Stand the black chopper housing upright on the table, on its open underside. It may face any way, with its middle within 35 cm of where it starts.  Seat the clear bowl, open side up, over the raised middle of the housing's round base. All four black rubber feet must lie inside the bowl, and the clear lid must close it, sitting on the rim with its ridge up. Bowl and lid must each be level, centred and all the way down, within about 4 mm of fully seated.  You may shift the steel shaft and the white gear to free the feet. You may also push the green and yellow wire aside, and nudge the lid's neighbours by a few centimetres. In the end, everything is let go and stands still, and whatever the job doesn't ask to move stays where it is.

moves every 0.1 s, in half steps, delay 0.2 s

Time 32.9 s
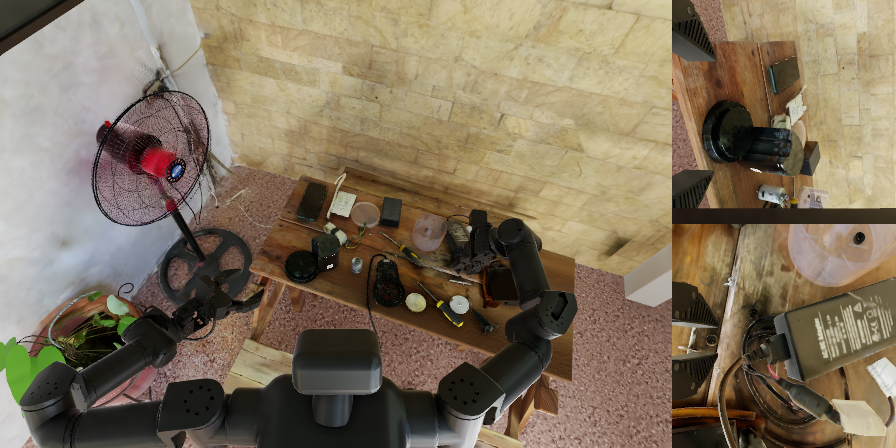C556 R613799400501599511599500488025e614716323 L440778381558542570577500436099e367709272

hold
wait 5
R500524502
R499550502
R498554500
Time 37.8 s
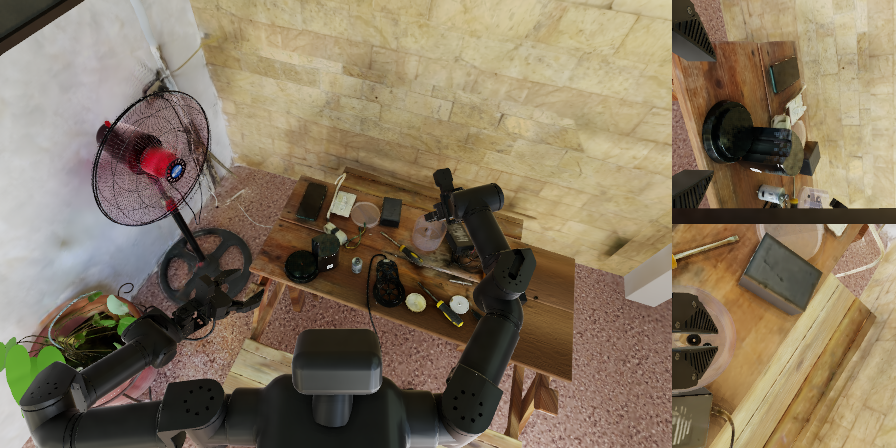C556 R587784446488590542596500528012e594706341 L440778381558542570577500436099e367709272

hold
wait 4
R495526512
R492554520
R494568508
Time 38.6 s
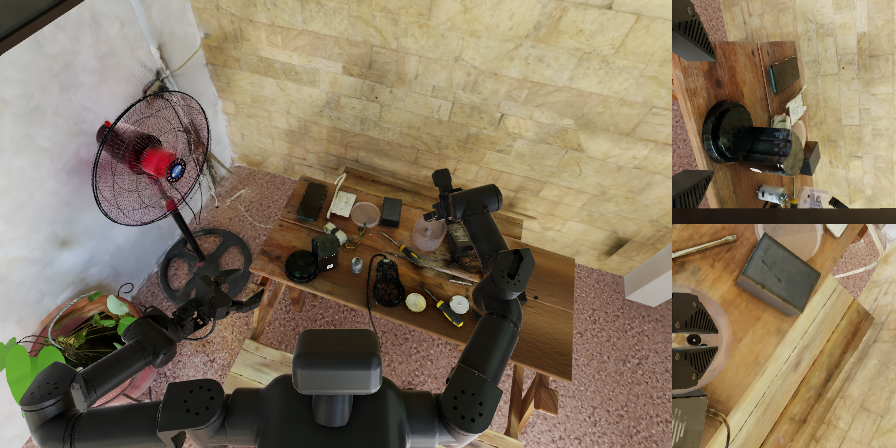C556 R586786448487589543596500528012e592707341 L440778381558542570577500436099e367709272

R500560498
R503540497
R501530498
R502514500500500500514
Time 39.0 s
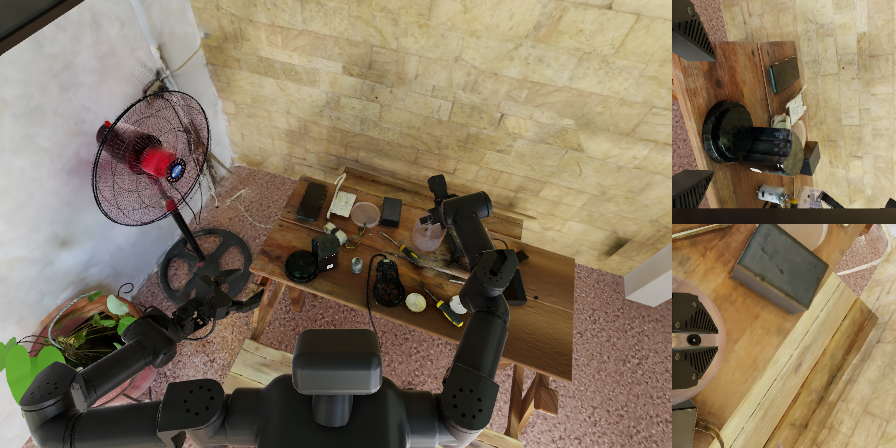C556 R586797449487590542596500528012e587711343 L440778381558542570577500436099e367709272

R501506498500500500506
hold
hold
hold
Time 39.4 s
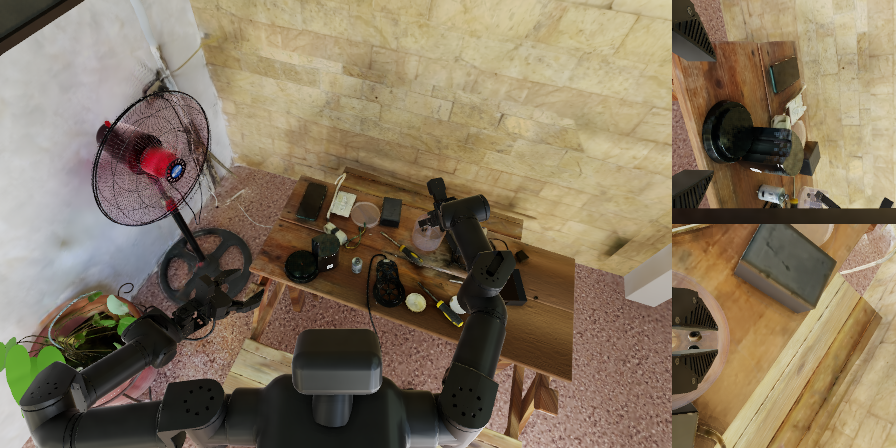C556 R586799449487590542596500529018e587712343 L440778381558542570577500436099e367709272

hold
R498468500
R498434500
R499402506500502500508
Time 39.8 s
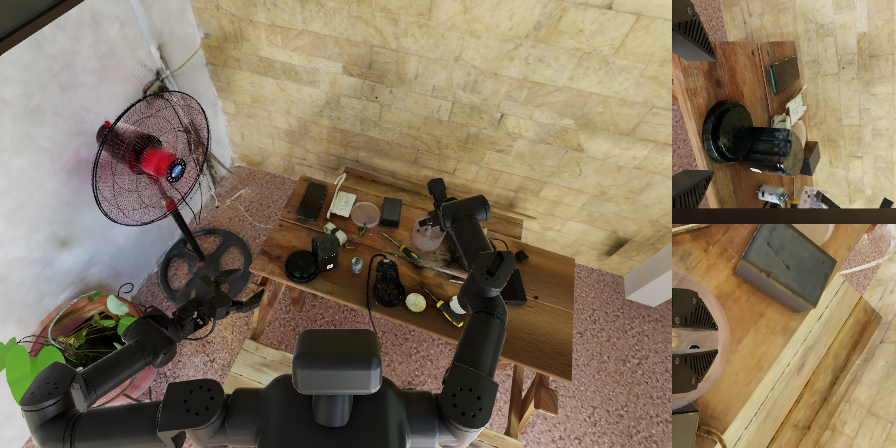C556 R586798448488590542596500528018e587711343 L440778381558542570577500436099e367709272

R499392506500504500509
R520416489502512501507e532474486
R539444472500522502500e553496473
R547468462497524505500
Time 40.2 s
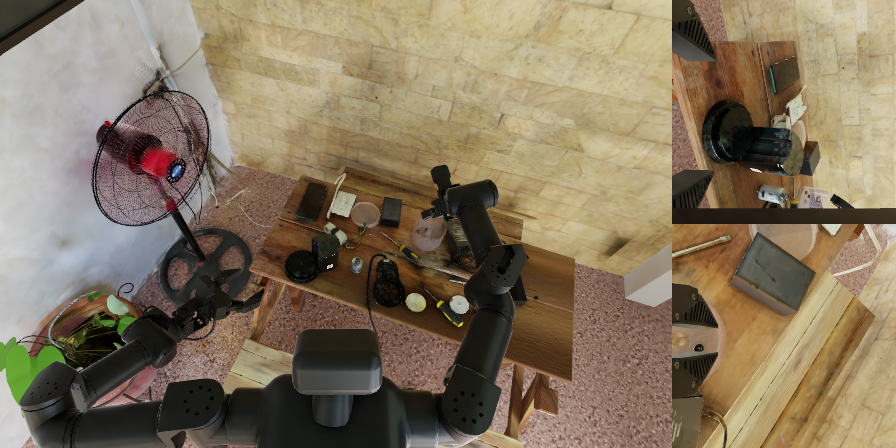C556 R587779448490590542597499524025e592705342 L440778381558542570577500436099e367709272

R541484464499522504500
R551494457499524502500
R558504449497526503500
R556506452497524503500
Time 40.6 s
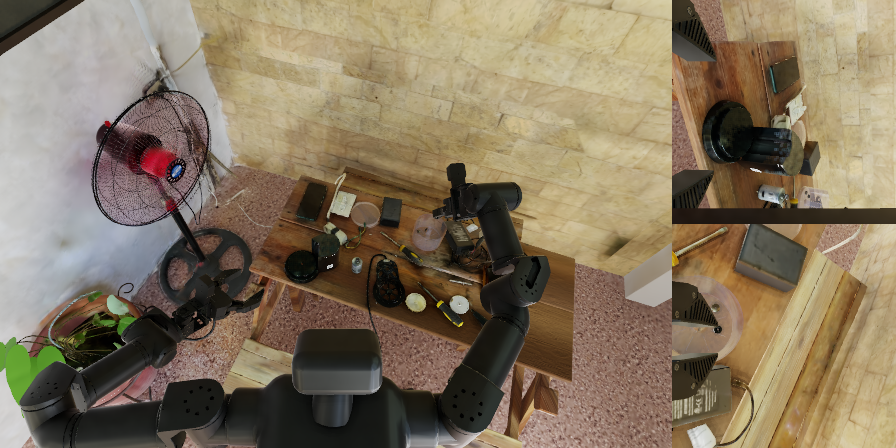C556 R598775439496591542600501506026e601706336 L440778381558542570577500436099e367709272

R556508452496524501500
R556510452496526501500
R532506472499514502500
R536508471498514500500
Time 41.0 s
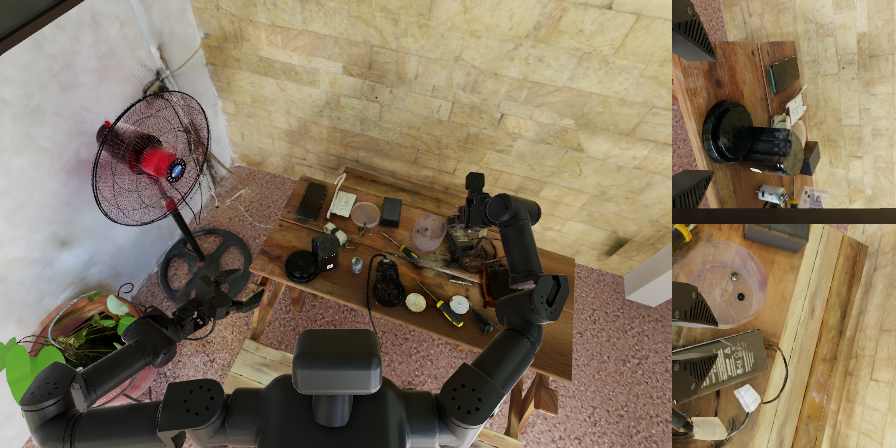C556 R609776430503591540599502487026e610710329 L440778381558542570577500436099e367709272

R547506462498522500500
R561510453498526500500
R536508471498514500500
R536508469498514500500
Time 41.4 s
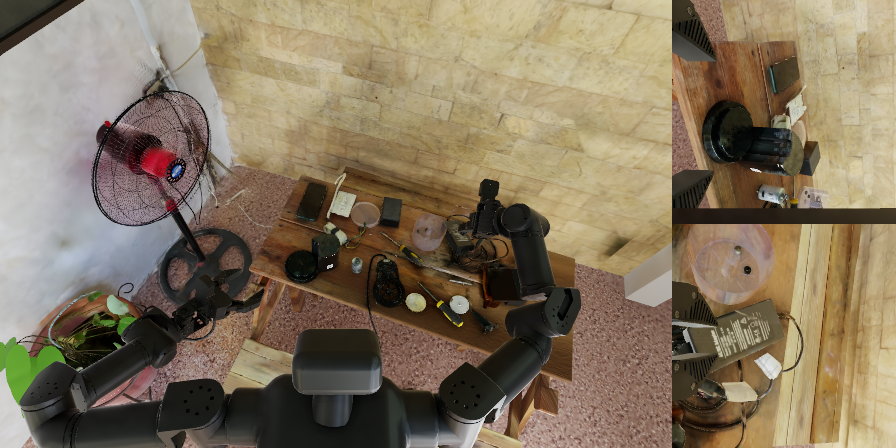C556 R618777423508592539596503473026e615712323 L440778381558542570577500436099e367709272

R546506460499522502500
R562510450496526501500
R536506469498514500500
R534506471498514500500
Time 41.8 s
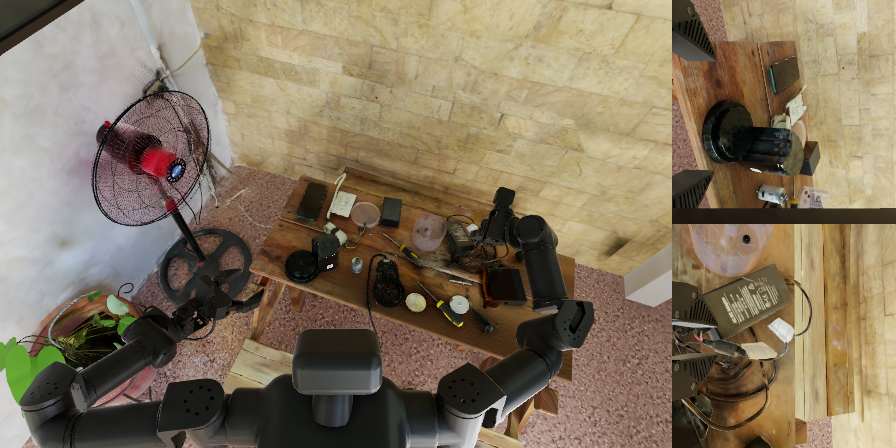C556 R627778415513593536591503460026e620713316 L440778381558542570577500436099e367709272

R547506462498522500500
R562508450496526499500
R538506468498516500500
R536506471498516500500
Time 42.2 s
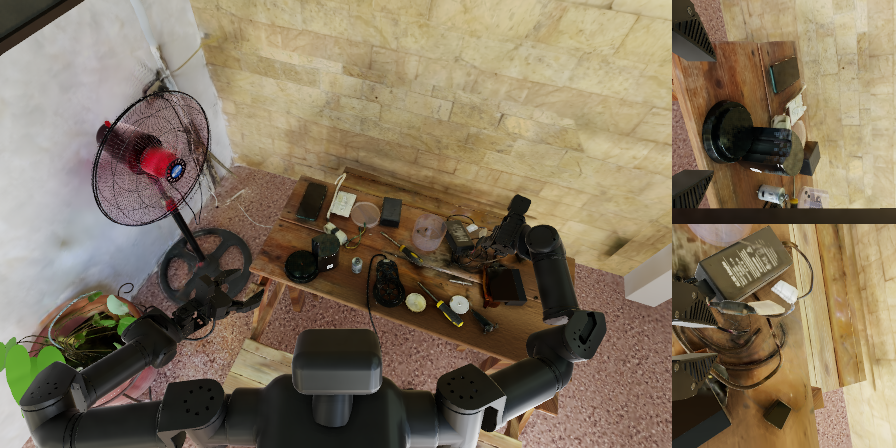C556 R636779408517593532585503447026e624713310 L440778381558542570577500436099e367709272

R544506461498520500500
R560508451498524500500
R538506468498516500500
R537506466496516499500
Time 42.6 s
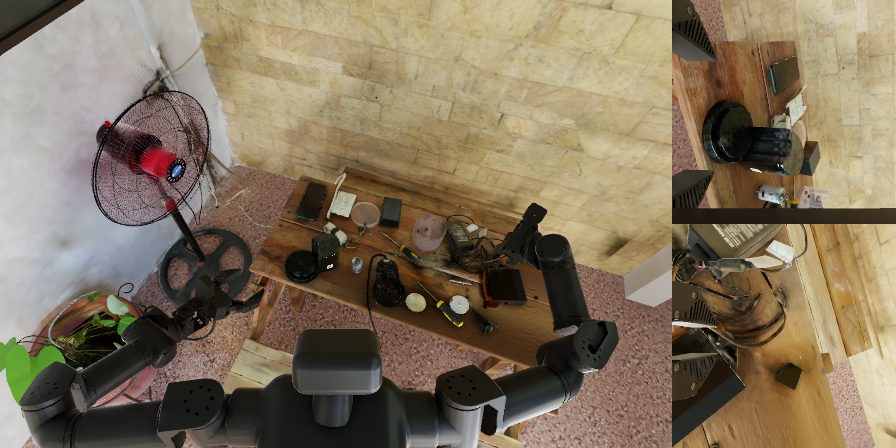C556 R644780401520594529577503436026e627712304 L440778381558542570577500436099e367709272

R544506461496522501500
R560508451496526501500
R536508469498514500500
R537510466498514499500
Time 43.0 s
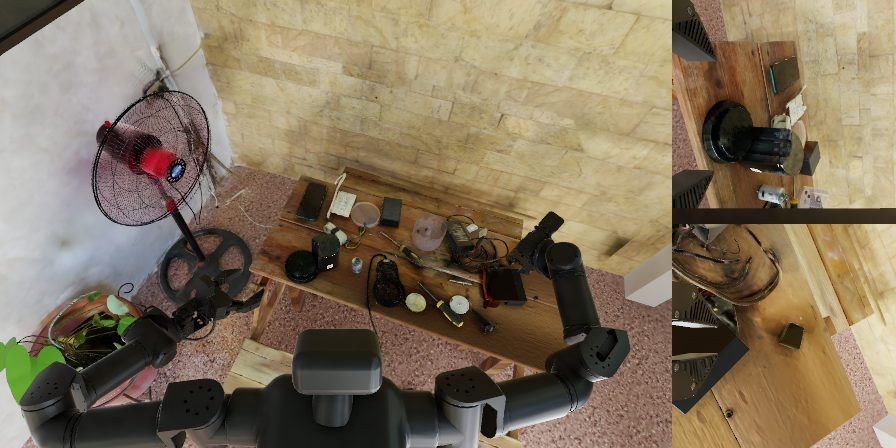C556 R654781393524594524566502425026e630710299 L440778381558542570577500436099e367709272

R546512460498522500500
R560514451496526501500
R537512466496516501500
R538522470498514499500
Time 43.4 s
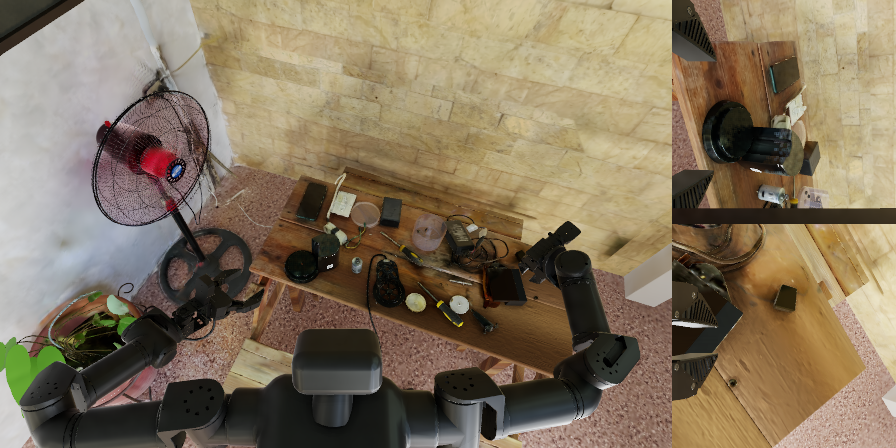C556 R662783387526595520556502417026e631708296 L440778381558542570577500436099e367709272

R542532467498518500500
R547534462496518501500
R529522477498512500500
R514524490
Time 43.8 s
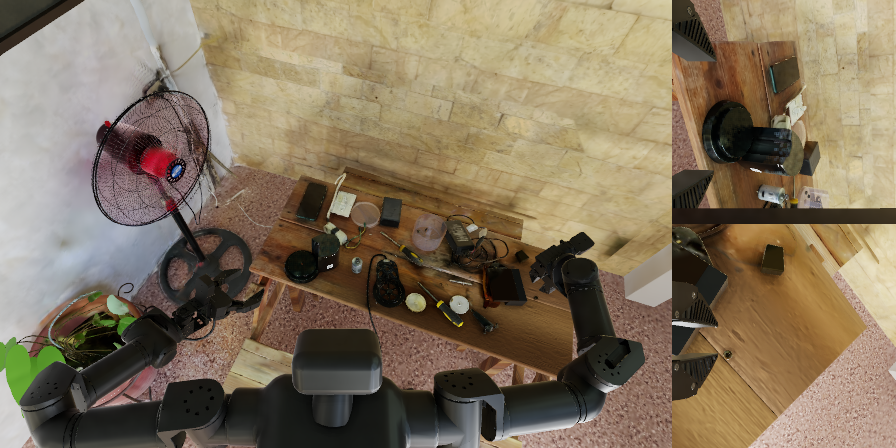C556 R670788380528595515545501411026e631708294 L440778381558542570577500436099e367709272

R508530498
R508532498e494524510
R504528499e494522508
R501524498
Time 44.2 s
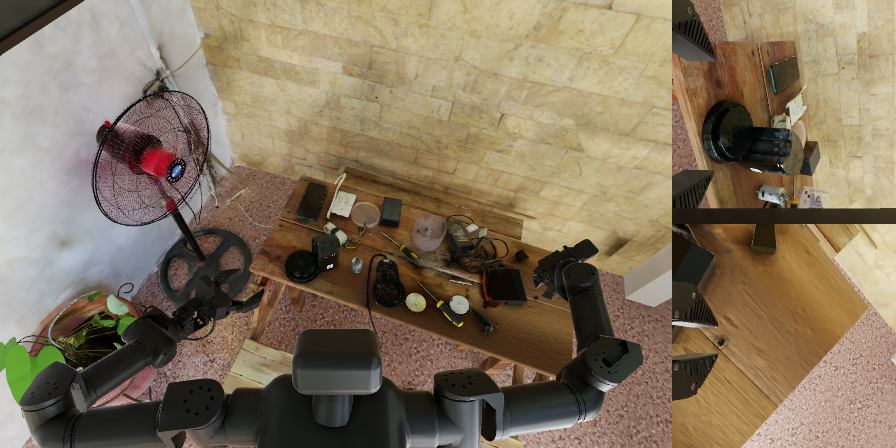C556 R672792380528595515544501410026e631710294 L440778381558542570577500436099e367709272

R502518500
R502514501
R502514500
R502514500
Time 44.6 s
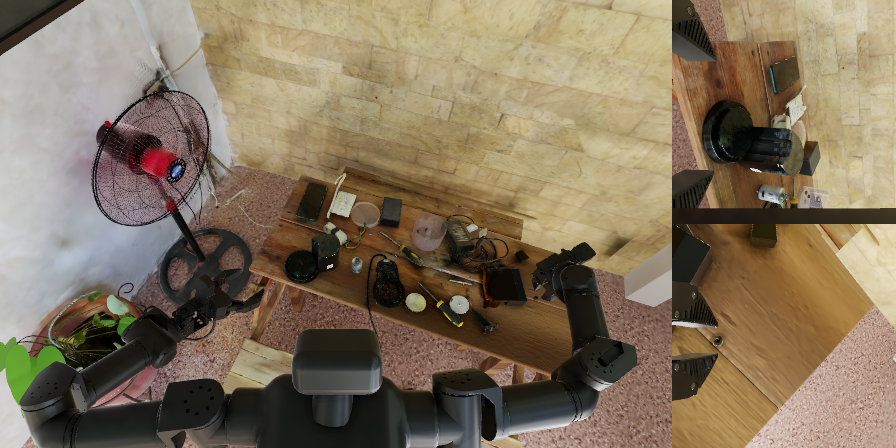C556 R673796380528595514543501410026e630712295 L440778381558542570577500436099e367709272

R501516498
R500512498
R501506498
hold
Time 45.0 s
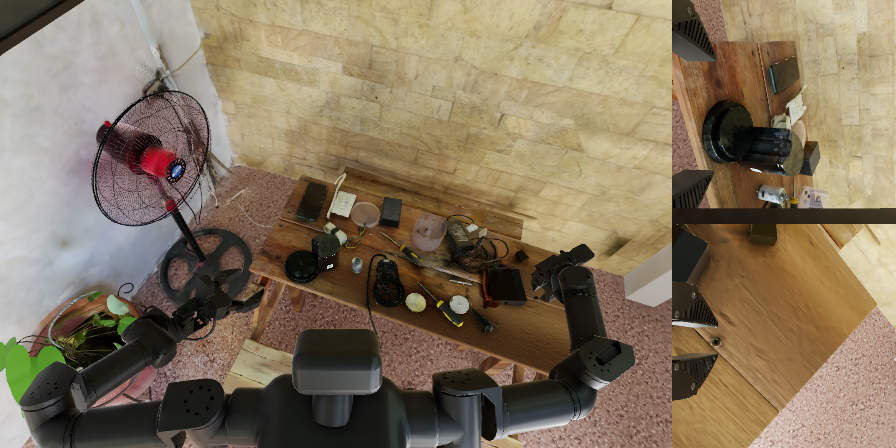C556 R673798380528595514544501410026e630713296 L440778381558542570577500436099e367709272

hold
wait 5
R507526504
R514554509
R510554506
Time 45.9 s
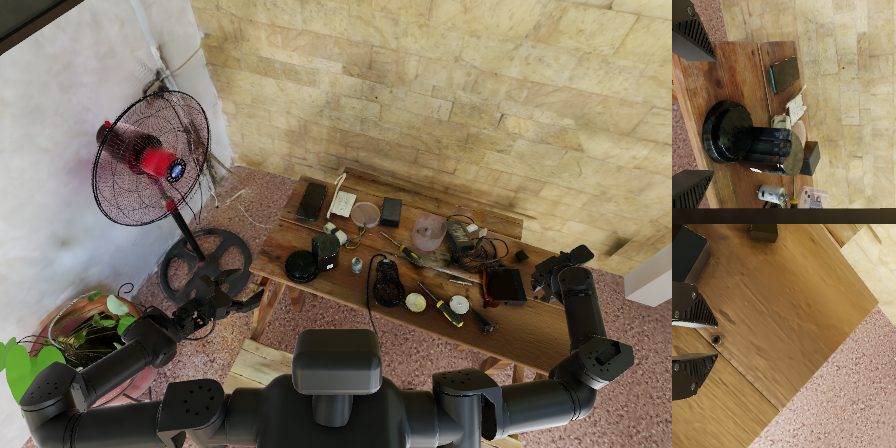C556 R674800380528595515544501410026e629715297 L440778381558542570577500436099e367709272

R508538506
R508522506
R503516503
R503508503
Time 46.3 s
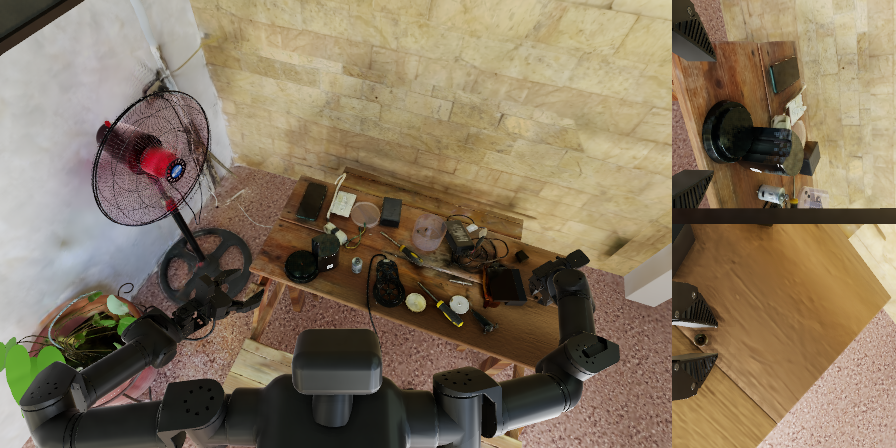C556 R676809381528595514544501410026e627719302 L440778381558542570577500436099e367709272

R502508500
R500508498498500500474
R498508499498500500474
R494508499498500500482
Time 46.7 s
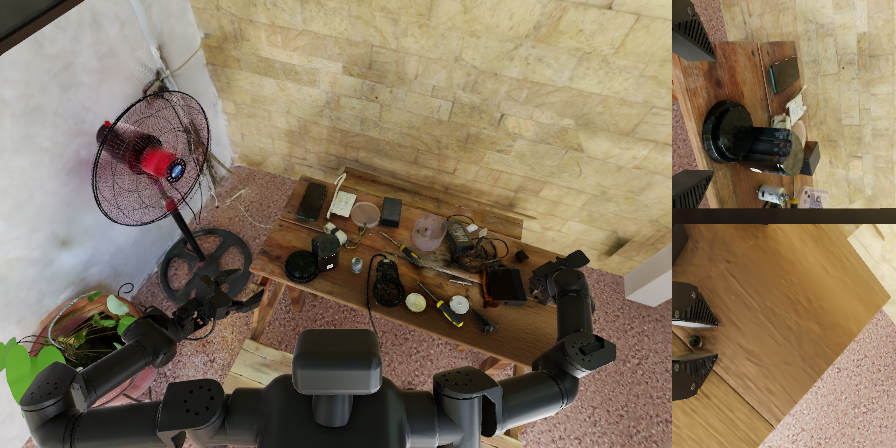C556 R677809381528595514543501410018e626720303 L440778381558542570577500436099e367709272

R492506500498500500489
R492506500498500500489
R492506500500498502489
R492476500
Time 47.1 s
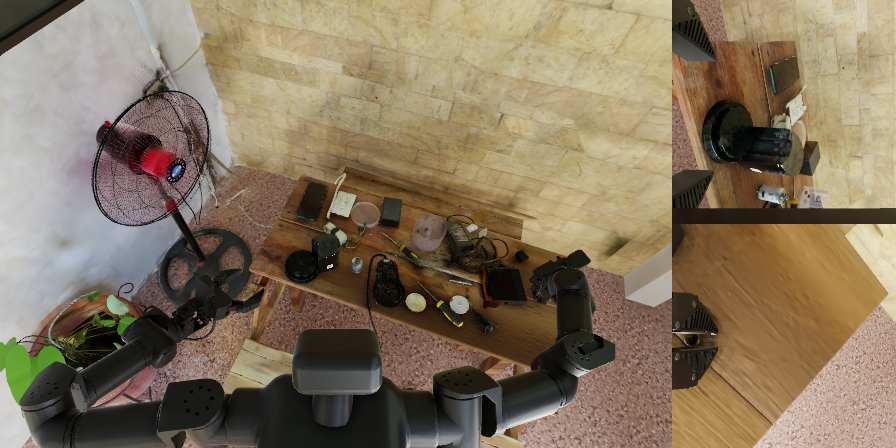C556 R678809381529595514542500409012e626719303 L440778381558542570577500436099e367709272

R493446497
R504424499
R507420503501498498490
R498420509
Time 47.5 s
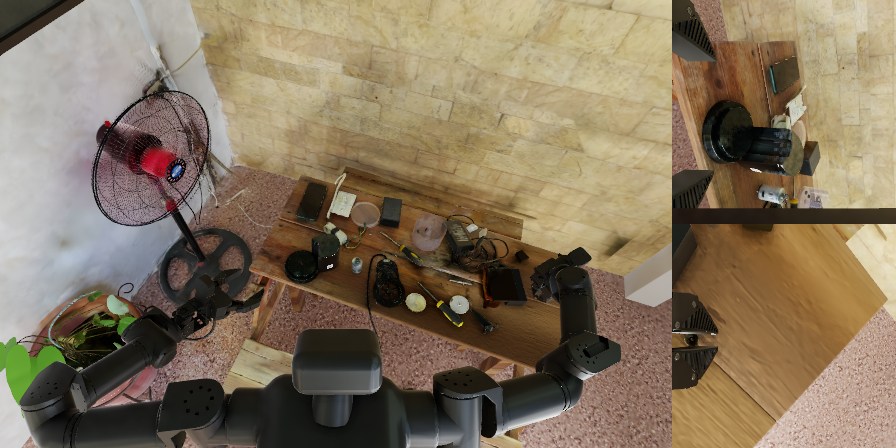C556 R676802381527595513544500410012e628717301 L440778381558542570577500436099e367709272

R493420514503498497490
R475428526503496497490
R463436535503496497490
R449454545505494497490
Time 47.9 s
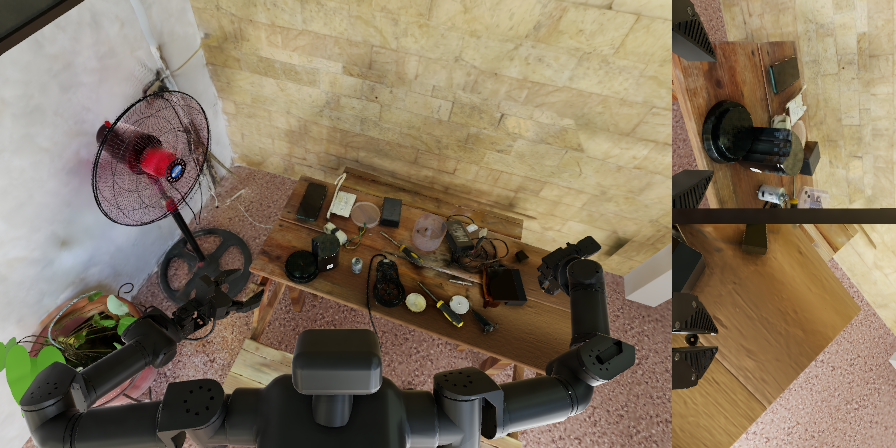C556 R674787382529595514546499411012e629712299 L440778381558542570577500436099e367709272

R444470548505494497490
R441478547503494497490e488522519
R466484531e491516514
R464492529504496499490
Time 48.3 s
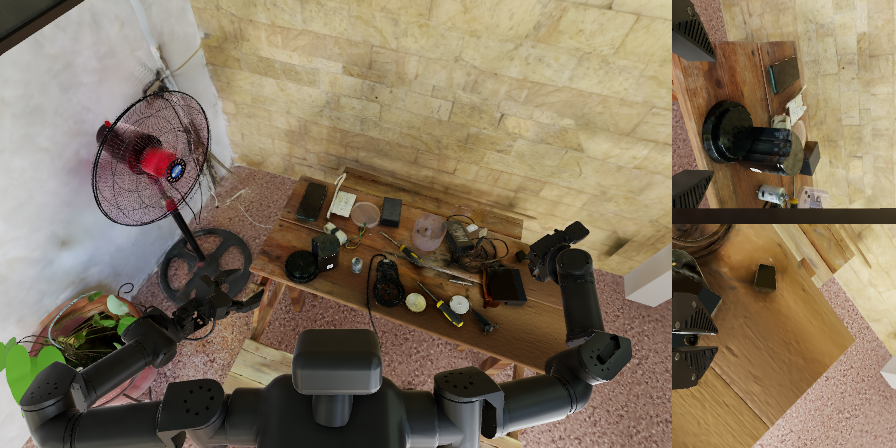C556 R663781391530594517549500413012e629713300 L440778381558542570577500436099e367709272

R457494535
R439494547501494498490
R462494532
R464494531503496497490
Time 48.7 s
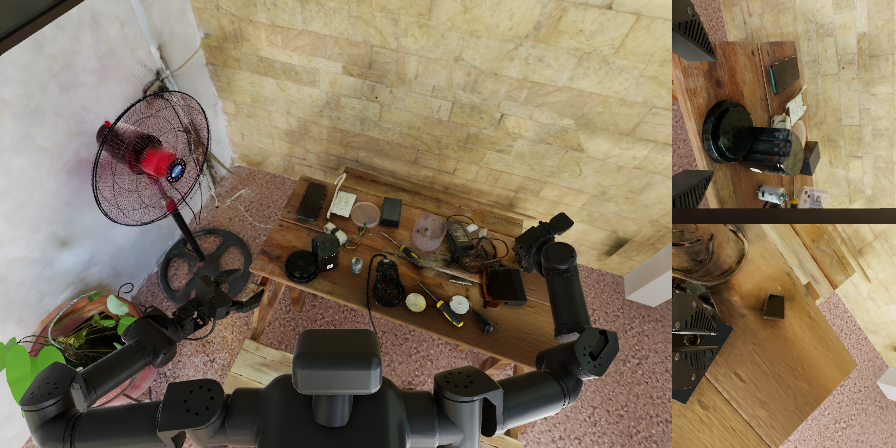C556 R654781398531593519552500415012e626716304 L440778381558542570577500436099e367709272

R457494537503498495490
R437496546503494497490
R462494530
R466492529502496500490
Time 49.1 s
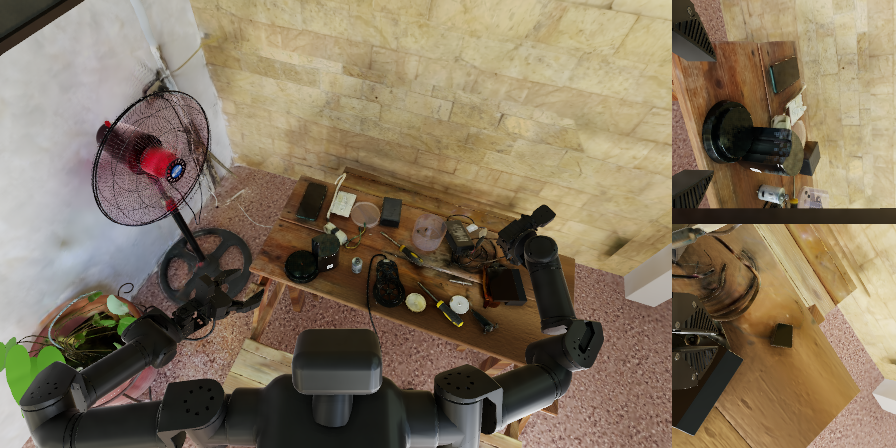C556 R644781406532592522555501417012e623720310 L440778381558542570577500436099e367709272

R457492537501496498490
R441494547503496497490
R466496529
R467496526501498498490e488492519
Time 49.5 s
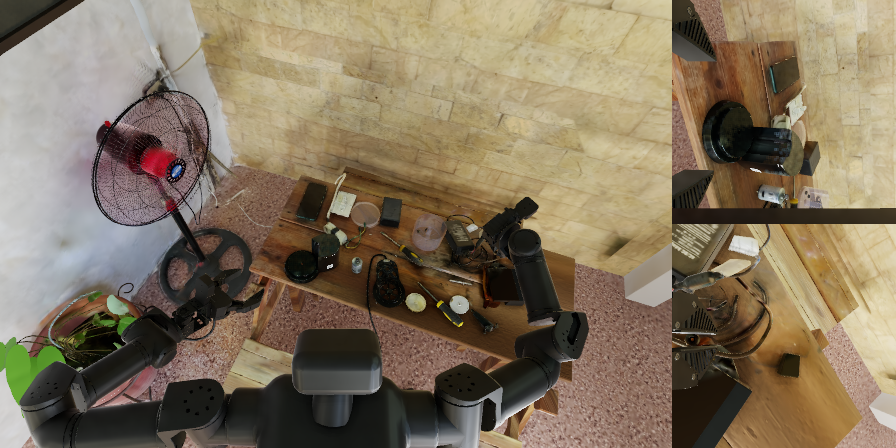C556 R635780412532592524558501418012e619721315 L440778381558542570577500436099e367709272

R457494537501496498490e480492529
R443492546503494497490
R466492529
R467494526501498498490
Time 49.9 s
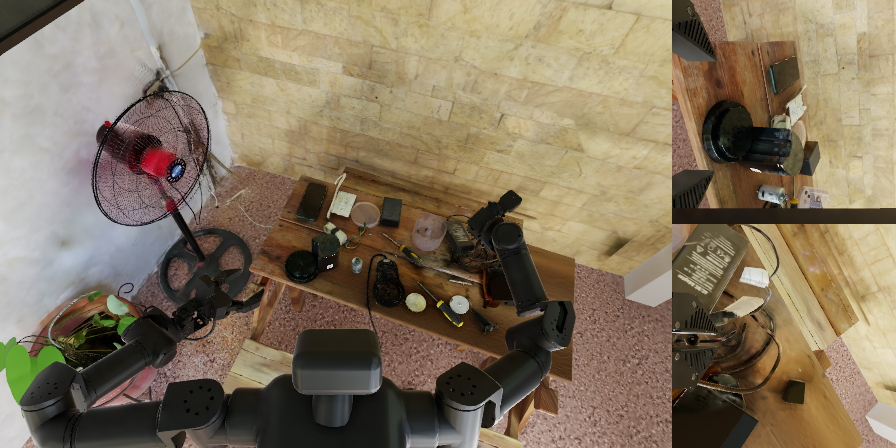C556 R626780419533591526560501420012e615722320 L440778381558542570577500436099e367709272

R459494536501498498490
R441496547503494497490
R468494528
R467494526
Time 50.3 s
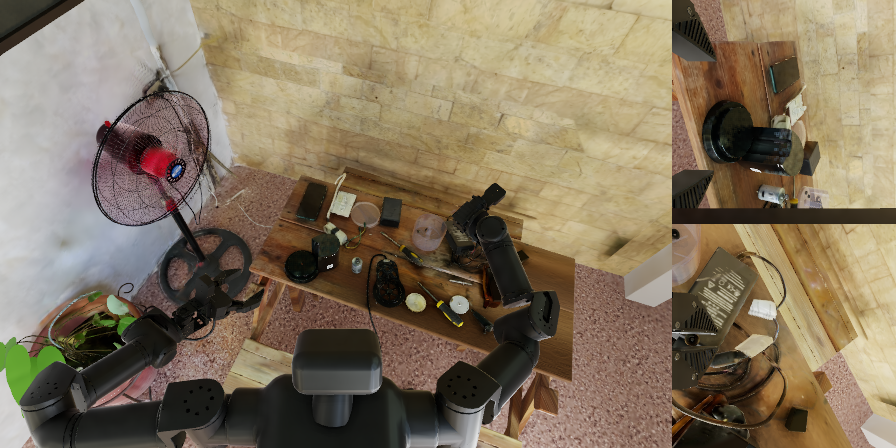C556 R617780426534590528563501422012e609723326 L440778381558542570577500436099e367709272

R459494536501498498490
R439494545503494497490e458486539
R466494529
R470494528501498498490
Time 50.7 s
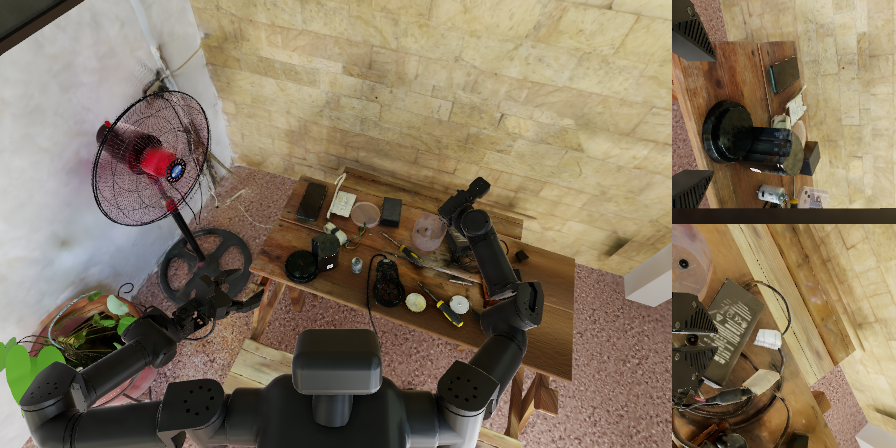C556 R608780432534589530565501424012e602722332 L440778381558542570577500436099e367709272

R463498535501498498490
R452498538
R464496529501498498490
R485494516
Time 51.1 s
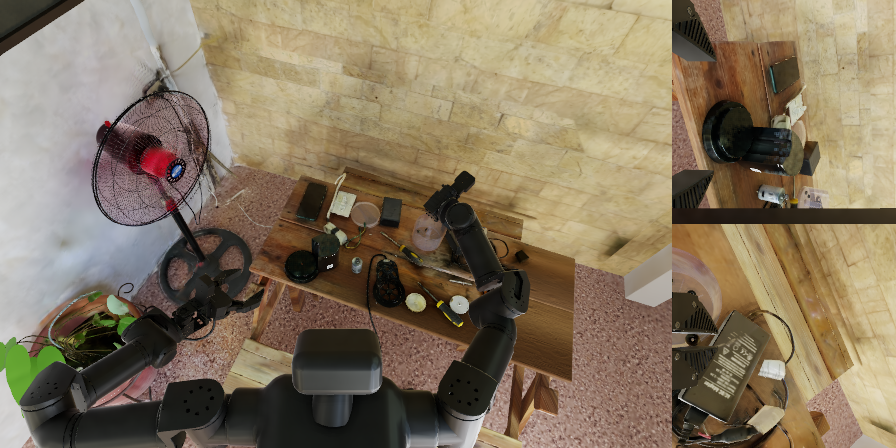C556 R600780439534589531567500426012e596721337 L440778381558542570577500436099e367709272

R488502511
R491508513502500500490
R486510511
R492506510
